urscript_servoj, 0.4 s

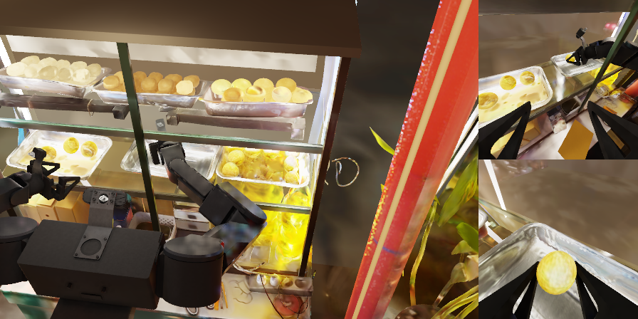R joints -54 11 60 -84 -43 -27 47, 596 47 36, 75 42 -51, 50 -87 1, 54. L joints 59 -89 -77 138 81 21 -8, 355 259 123, 82 -46 -35, -49 -87 0, 89. Camera -482 -360 1036, 72 10 -69, 13 -99 0
servoj([-0.9483, 0.1921, 1.0441, -1.4626, -0.7541, -0.4746, 0.8229]) # right
rq_move(117) # right
servoj([1.0251, -1.5534, -1.3406, 2.4110, 1.4066, 0.3625, -0.1381]) # left
rq_move(28) # left

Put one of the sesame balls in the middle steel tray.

servoj([-0.9581, 0.1800, 1.0466, -1.4487, -0.7630, -0.4783, 0.8370]) # right
rq_move(125) # right
rq_move(25) # left
